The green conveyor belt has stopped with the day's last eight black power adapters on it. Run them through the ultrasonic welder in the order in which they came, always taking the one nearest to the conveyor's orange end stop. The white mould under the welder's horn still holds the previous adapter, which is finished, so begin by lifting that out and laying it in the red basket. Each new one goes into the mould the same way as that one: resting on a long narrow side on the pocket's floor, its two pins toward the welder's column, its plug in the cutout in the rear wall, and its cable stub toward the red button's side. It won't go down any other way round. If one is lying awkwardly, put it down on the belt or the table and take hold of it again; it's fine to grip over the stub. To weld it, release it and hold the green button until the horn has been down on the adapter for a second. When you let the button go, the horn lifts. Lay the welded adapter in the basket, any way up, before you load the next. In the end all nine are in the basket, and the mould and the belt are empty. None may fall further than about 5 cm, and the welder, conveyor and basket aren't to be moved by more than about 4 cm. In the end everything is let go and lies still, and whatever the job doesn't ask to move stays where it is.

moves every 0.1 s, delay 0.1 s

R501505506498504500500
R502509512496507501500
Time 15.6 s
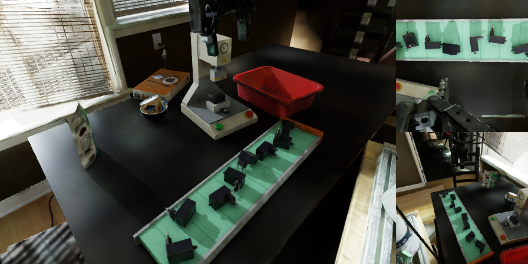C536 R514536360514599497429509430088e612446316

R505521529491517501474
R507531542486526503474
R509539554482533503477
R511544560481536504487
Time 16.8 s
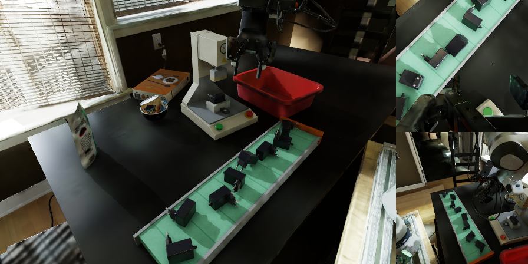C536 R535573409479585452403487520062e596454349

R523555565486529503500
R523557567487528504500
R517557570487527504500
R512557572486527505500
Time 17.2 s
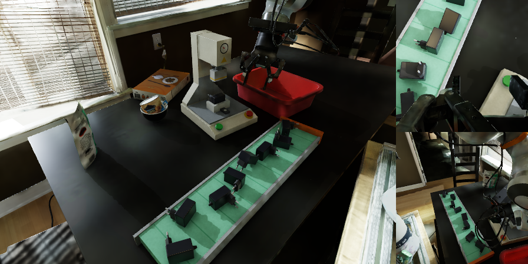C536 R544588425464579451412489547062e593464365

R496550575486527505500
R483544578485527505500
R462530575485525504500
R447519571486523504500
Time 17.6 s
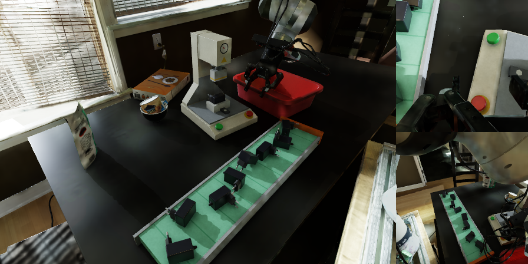C536 R544602446447572455430493571062e592479381

R441506558488518503500
R442498547490514503500
R455494534492510503500
R468494525494507502500
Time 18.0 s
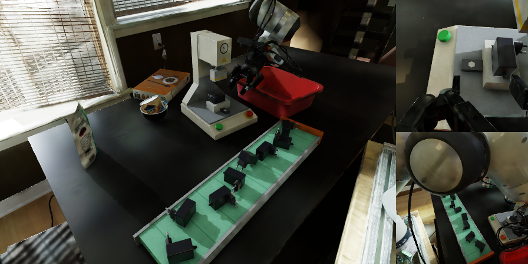C536 R527604460439567458442498581062e590493389

R483495516495505502500
R491497510496504502500
R494497506497503502500
R496497504497502502500
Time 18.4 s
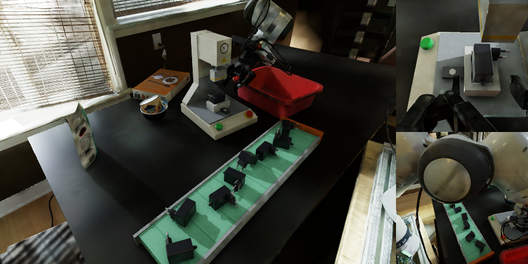C536 R525604463438566459444499583062e589496391

R496496503497502502500
R497496503497502502500
R497497503497502501500
R498498502
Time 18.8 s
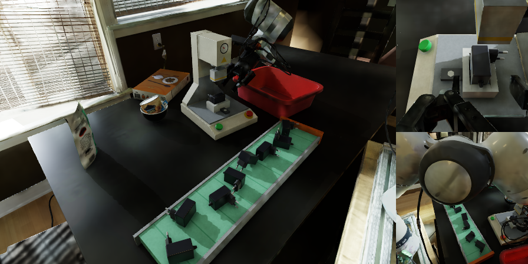C536 R524603463436565458445500584062e589497391

hold
hold
hold
hold
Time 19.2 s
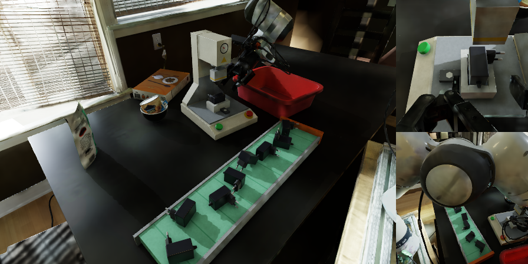C536 R524603464436564458445501584062e589498392

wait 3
R499502498
R498504497
R492509493
R488514490
R485518488
R483521487
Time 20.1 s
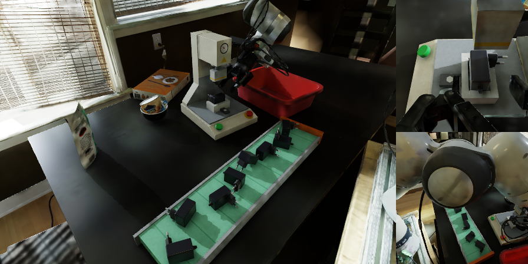C536 R520605461435563456445501583062e588499392

R486519489
R490516491503500499500
R495511495503500499500
R499507497503500499500
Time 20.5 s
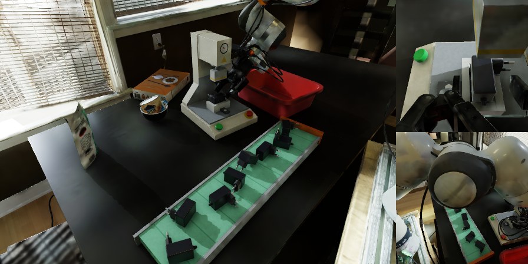C536 R517609459436562456445502583062e587500392

R501505499504500499500
R501504499504500499500
R501504499503500499500
R501504498503500499500
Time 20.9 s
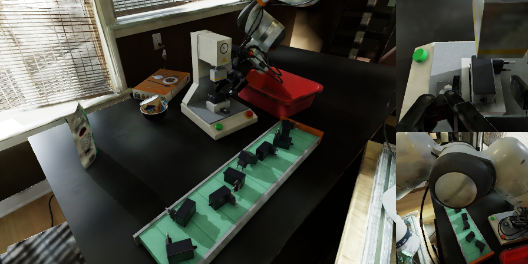C536 R517610459436563457445502584062e587501392

R500503497503500499460
R500502497503500500460
R501499497502499500460
R502497498501499500460
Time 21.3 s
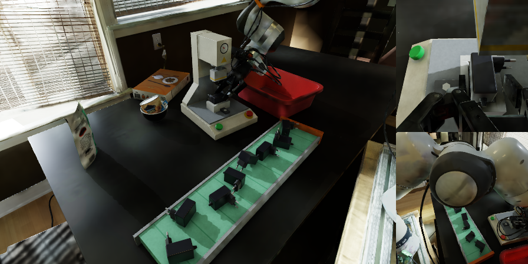C536 R516611459436564458445500584041e586500391

R503495499500500500460
R502496500500500500468
R501496500500500500472
R501495500500500500472
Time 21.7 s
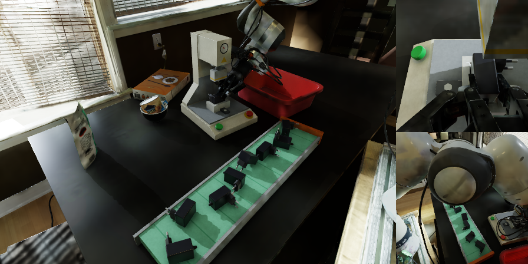C536 R517610458436564458445500584028e586499391

R501490500500500500472
R501485500
R507481498
R514479496500499499490
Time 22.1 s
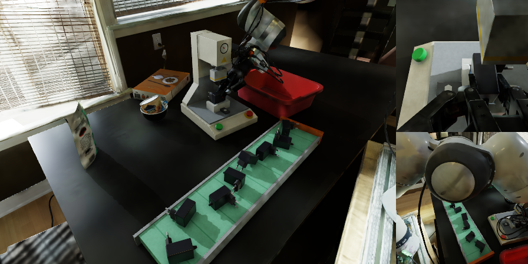C536 R518606459435565459446499584028e587495389

R538479490502498498490
R560480485504496498490
R577477494509493495490
R585472503514490494490
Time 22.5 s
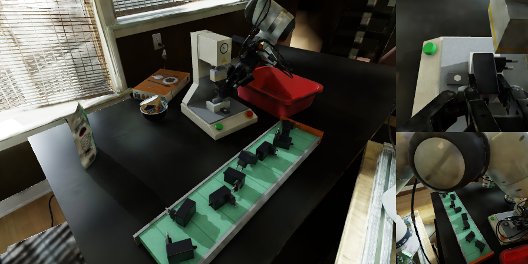C536 R534601459438569463443494582028e591487386

R575465522521485491490
R561462536526481489490
R542464543529477487490
R529469545531473486490
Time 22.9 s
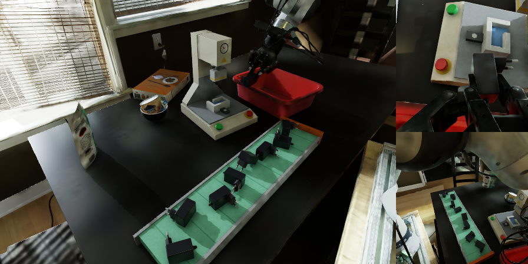C536 R554589470451583474429479568028e594478381

R523477542531470485490
R521484540531469484490
R521492536530467483490
R523498532529466483490
